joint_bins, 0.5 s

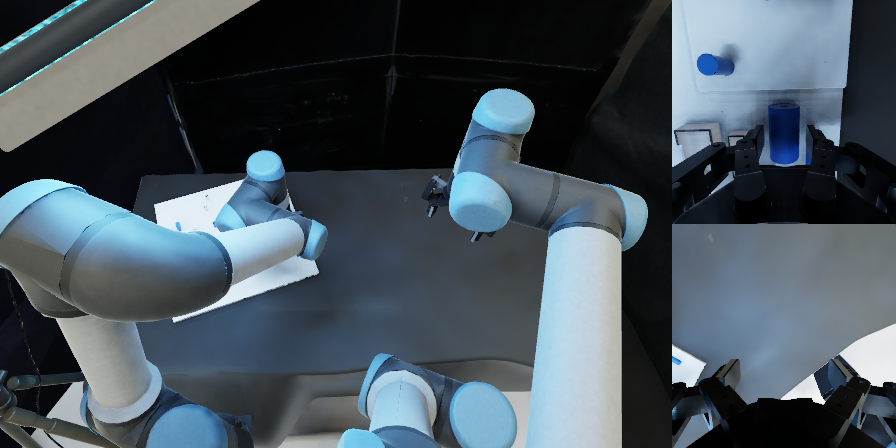R joints -205 -116 116 -90 -89 17, 335 -254 314, 1 1 -100, -66 -75 -1, 85. L joints -210 -72 119 -137 -90 -45, 501 114 44, 0 0 -100, 26 -97 0, 42. Camera -81 5 982, 54 -4 -84, -7 -100 0

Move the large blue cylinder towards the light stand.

128 128 128 128 128 128 255 128 128 128 128 128 128 126
